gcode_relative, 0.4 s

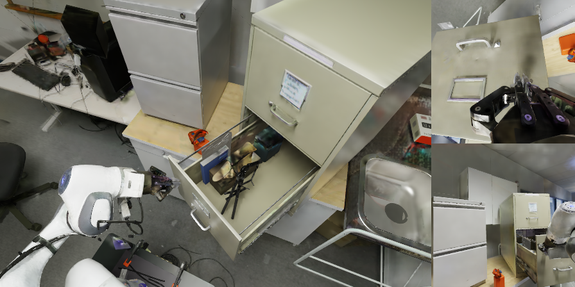R 380 -56 328, 57 -47 -68, 62 79 -3, 0. Camera 98 -350 1105, 52 25 -81, 43 -90 -1

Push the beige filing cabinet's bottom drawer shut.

G91 G1 X42.3 Y-20.1 Z0.3 A0.0 B-0.3 C0.2 S0.4
